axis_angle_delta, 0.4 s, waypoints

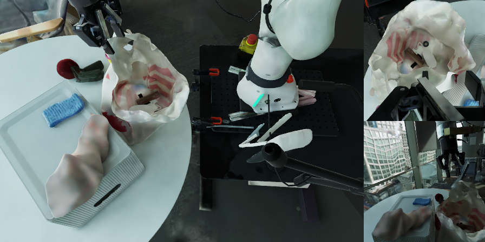R 431 101 363, -23 6 -97, 27 96 -1, 54. Camera 243 514 777, 3 -45 -89, -100 -7 0

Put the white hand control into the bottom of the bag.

position: 0.9 -0.1 -0.3; rotation: -0.19 0.07 -0.98 1.2; gripper: 5.3
